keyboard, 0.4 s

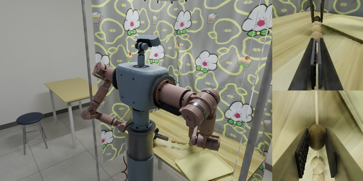R 393 778 1098, 0 100 0, -30 0 -95, 20. L 225 773 1149, 94 19 -29, -29 0 -96, 1. Camera 834, 0 33 95, 100 0 0

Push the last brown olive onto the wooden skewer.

R> a5 r1 w2 z15 L> x1
